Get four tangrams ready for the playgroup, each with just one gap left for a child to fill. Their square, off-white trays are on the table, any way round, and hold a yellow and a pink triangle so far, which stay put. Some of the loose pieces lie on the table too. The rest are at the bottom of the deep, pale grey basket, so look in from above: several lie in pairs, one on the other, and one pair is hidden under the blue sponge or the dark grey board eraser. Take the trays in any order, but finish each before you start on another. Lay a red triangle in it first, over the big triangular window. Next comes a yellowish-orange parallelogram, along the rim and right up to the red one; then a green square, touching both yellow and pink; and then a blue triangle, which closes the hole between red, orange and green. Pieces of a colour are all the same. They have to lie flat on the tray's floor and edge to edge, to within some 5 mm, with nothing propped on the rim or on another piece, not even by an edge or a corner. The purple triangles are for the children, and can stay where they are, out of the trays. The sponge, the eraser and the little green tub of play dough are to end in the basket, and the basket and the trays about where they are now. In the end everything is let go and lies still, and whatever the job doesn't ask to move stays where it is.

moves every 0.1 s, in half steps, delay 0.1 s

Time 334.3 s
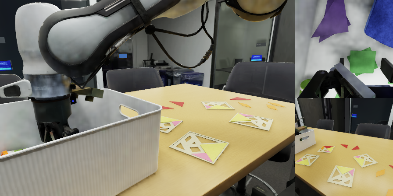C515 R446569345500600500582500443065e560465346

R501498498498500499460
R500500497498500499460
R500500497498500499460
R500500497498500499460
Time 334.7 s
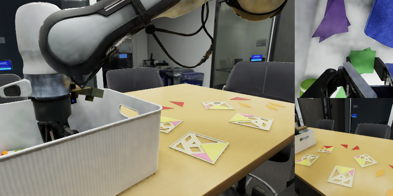C515 R446569345500600500582500443043e560465346

R500500497498500499460
R500500497498500499460
R500500497498500499460
hold
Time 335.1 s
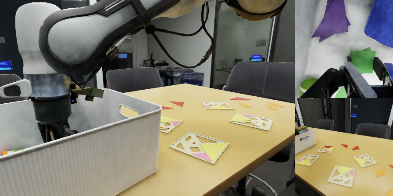C515 R446569345500600500582500443041e560465346

hold
hold
hold
hold
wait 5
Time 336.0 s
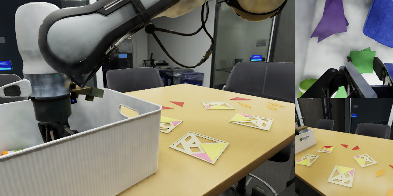C515 R446569345501600500582499443041e560465346

hold
R497472500
R499444502
R507402508500508500490
R515368516502516501490
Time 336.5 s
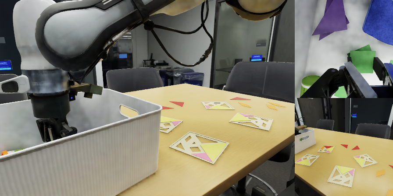C515 R446566344501600499582499442041e561463346

R533350530502522501490
R547344538504526501490
R565356550506528499490
R580370556506530499490
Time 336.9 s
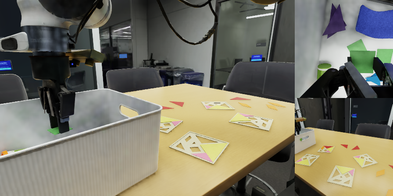C515 R447547347500600497578499437041e565456345

R600394566504532498490
R614412574505532496490
R617440574505530496490
R612462567507526498490
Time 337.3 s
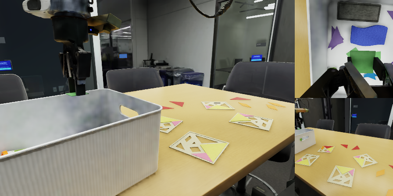C515 R458526358499600497567498426041e577444344

R607476561507524498490
R580490540507518498490
R576498542508516499490
R575502547507516500490
